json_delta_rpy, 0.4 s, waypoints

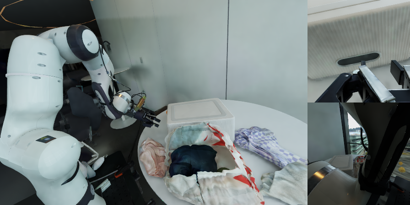R 474 262 104, 64 -52 -57, -69 -71 -13, 44. Camera 190 -397 564, 37 84 -39, 86 -47 -20

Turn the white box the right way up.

{"arm": {"position": {"x": 32.5, "y": 9.9, "z": -28.0}, "rotation": {"roll": -11.3, "pitch": -6.3, "yaw": 5.3}, "grip": 0.46}}
